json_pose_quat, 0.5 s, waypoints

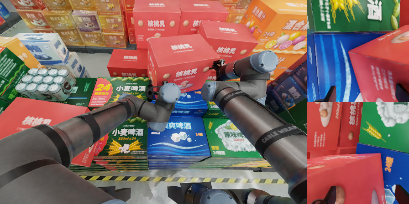R 595 -383 1175, 60 7 -80, -80 -8 -60, 88. L 542 -102 1083, 60 -4 -80, 80 -5 60, 87. Camera 90 -10 1671, 56 -4 -83, -4 -100 2
{"right": {"position": [0.595, -0.383, 1.175], "rotation": [0.236, -0.705, 0.635, -0.210], "gripper": 0.088}, "left": {"position": [0.542, -0.102, 1.083], "rotation": [0.231, 0.693, 0.649, 0.216], "gripper": 0.087}}

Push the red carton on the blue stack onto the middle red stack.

{"right": {"rotation": [0.236, -0.706, 0.634, -0.209]}, "left": {"position": [0.537, -0.104, 1.081], "rotation": [0.231, 0.692, 0.649, 0.216]}}
